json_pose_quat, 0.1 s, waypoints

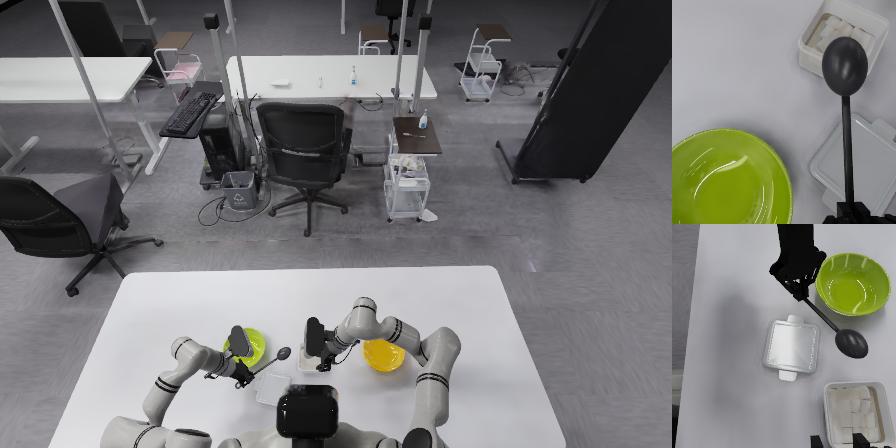R 274 -8 206, -1 34 -94, 100 1 0, 30. L 264 224 90, 10 -29 -95, -87 -49 6, 6. Camera -74 -48 1248, 65 -1 -76, 0 -100 1
{"right": {"position": [0.274, -0.008, 0.206], "rotation": [0.125, -0.693, -0.699, -0.121], "gripper": 0.030}, "left": {"position": [0.264, 0.224, 0.090], "rotation": [0.105, 0.856, -0.492, 0.117], "gripper": 0.006}}

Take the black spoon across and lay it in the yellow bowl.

{"right": {"gripper": 0.031}, "left": {"position": [0.272, 0.172, 0.094], "rotation": [0.126, 0.768, -0.613, 0.133], "gripper": 0.000}}
